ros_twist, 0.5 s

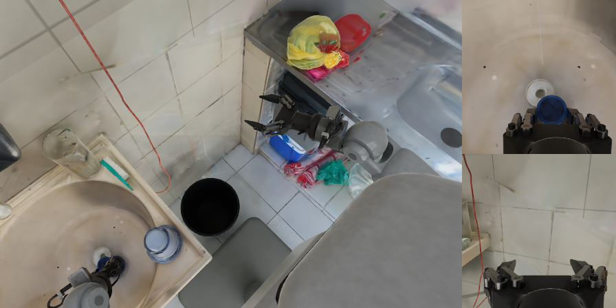R 410 -323 155, 92 28 -29, 29 -96 1, 89. L 454 294 -150, 46 -5 -89, -11 -99 0, 47. Camera 142 28 871, 28 -27 -92, -70 -72 0

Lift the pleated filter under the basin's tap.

right_twist: {linear: {x: 0.000, y: 0.000, z: 0.000}, angular: {x: 0.00, y: 0.00, z: 0.00}}
right_gripper: {position: 0.089}
left_twist: {linear: {x: 0.030, y: 0.001, z: 0.117}, angular: {x: -0.01, y: -0.06, z: -0.02}}
left_gripper: {position: 0.003}
